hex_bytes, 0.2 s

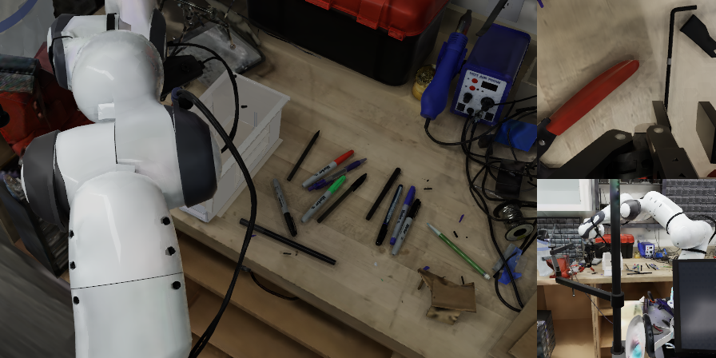R -242 1016 954, -6 100 2, -77 -3 -64, 25. Camera 1072, 0 79 62, 100 0 0

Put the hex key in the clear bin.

80B7FB8108117FB7FDB8F
